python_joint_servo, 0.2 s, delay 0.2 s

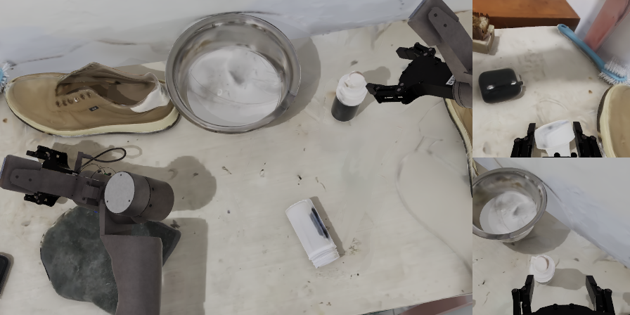R joints 24 36 -4 -100 -8 55 66, 528 -237 159, 55 48 -69, 68 -74 3, 70. L joints -11 -5 9 -87 -31 2 76, 483 348 27, 45 73 -51, 89 -36 28, 50. Camera 107 51 1053, 33 -4 -94, -13 -99 0
right.servo_j([0.410, 0.628, -0.068, -1.743, -0.136, 0.968, 1.147])
right.gripper.move(0.070)
left.servo_j([-0.186, -0.093, 0.156, -1.524, -0.548, 0.035, 1.325])
left.gripper.move(0.050)

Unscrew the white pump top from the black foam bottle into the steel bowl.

right.servo_j([0.490, 0.720, -0.250, -1.688, -0.036, 0.964, 1.128])
left.servo_j([-0.197, -0.094, 0.156, -1.588, -0.551, 0.100, 1.365])
left.gripper.move(0.008)
